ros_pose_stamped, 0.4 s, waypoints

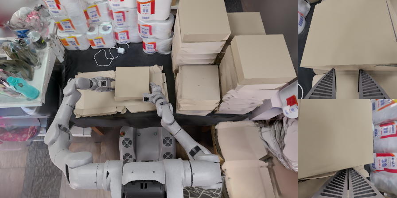R 609 -44 60, 78 20 -59, 60 0 80, 0. L 609 227 58, 35 -45 -82, -92 0 -39, 55. Camera -4 -19 1359, 36 0 -93, -3 -100 -1
right_pose: {position: {x: 0.6093, y: -0.0435, z: 0.0599}, orientation: {x: 0.599, y: 0.660, z: 0.377, w: 0.251}}
right_gripper: {position: 0.0000}
left_pose: {position: {x: 0.6093, y: 0.2266, z: 0.0580}, orientation: {x: 0.642, y: -0.707, z: 0.297, w: 0.025}}
left_gripper: {position: 0.0547}

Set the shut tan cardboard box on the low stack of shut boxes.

right_pose: {position: {x: 0.6081, y: -0.0308, z: 0.0584}, orientation: {x: 0.598, y: 0.661, z: 0.378, w: 0.248}}
left_pose: {position: {x: 0.6137, y: 0.2155, z: 0.0605}, orientation: {x: 0.641, y: -0.706, z: 0.301, w: 0.020}}
left_gripper: {position: 0.0561}
